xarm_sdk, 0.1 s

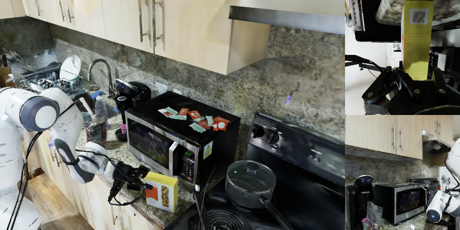R 423 -293 118, 8 -99 -14, 100 8 0, 54. Camera -332 -715 925, 80 35 -48, 40 -92 0
arm.set_servo_cartesian([423.4, -293.3, 117.5, 178.6, 82.1, 93.2])
arm.set_gripper_position(528)

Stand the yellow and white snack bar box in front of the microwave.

arm.set_servo_cartesian([423.5, -294.6, 117.3, 180.4, 81.8, 94.5])
arm.set_gripper_position(780)
